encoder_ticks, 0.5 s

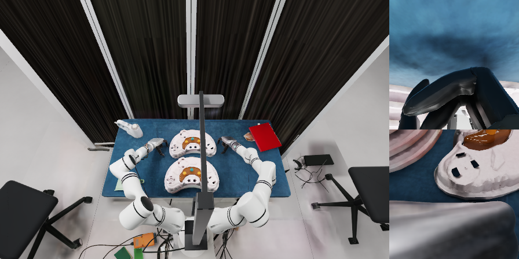R joints 48 -99 37 -38 16 -12 -90, 530 -180 18, -20 61 -77, 97 24 -7, 75, tips -19 81 133, -29 142 144, -35 81 101, -52 80 94, -58 82 63. L joints -59 -92 13 -41 90 33 -60, 504 213 18, -21 -61 -76, 97 -24 -7, 72, tips 12 79 137, 23 137 149, 29 81 93, 42 77 76, 60 72 74. Camera -174 23 1278, 56 -1 -83, 1 -100 2
2590,918,2465,1614,2228,1913,1029,75,-19,81,133,-29,142,144,-35,81,101,-52,80,94,-58,82,63,1382,1006,2200,1584,3072,2426,1365,72,12,79,137,23,137,149,29,81,93,42,77,76,60,72,74

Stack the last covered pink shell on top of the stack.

2596,895,2475,1634,2226,1914,1018,80,-19,82,133,-29,142,144,-35,81,101,-52,80,94,-58,82,63,1380,988,2197,1596,3063,2419,1374,80,12,79,137,23,137,149,29,81,92,42,77,76,60,72,74
